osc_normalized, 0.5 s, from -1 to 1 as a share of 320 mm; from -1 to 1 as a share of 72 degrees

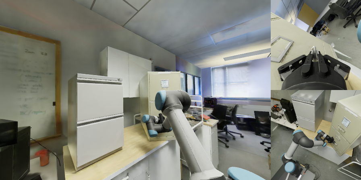R 596 -359 222, -11 -96 -25, -45 28 -85, 12. Camera -33 511 543, 81 -59 3, -59 -81 -2

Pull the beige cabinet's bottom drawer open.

[-0.286, 0.174, -0.001, 0.000, 0.000, 0.000, 1.00]
